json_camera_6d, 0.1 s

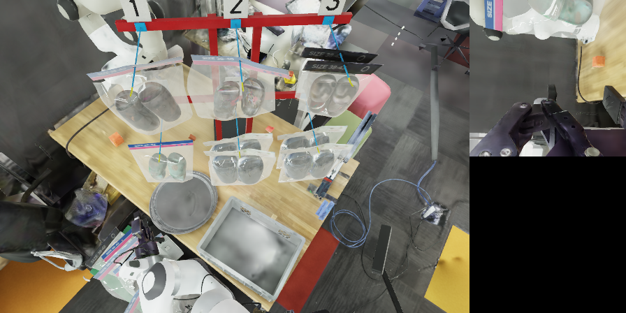R -332 218 1056, -34 -71 61, 19 59 79, 53. Camera 1439, 1 -50 -86
{"arm": {"position": [-0.332, 0.218, 1.056], "rotation": [0.923, -0.380, 0.067, 0.185, 0.589, 0.787], "gripper": 0.053}}

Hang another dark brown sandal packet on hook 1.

{"arm": {"position": [-0.329, 0.284, 1.075], "rotation": [0.897, -0.439, 0.056, 0.251, 0.607, 0.754], "gripper": 0.053}}
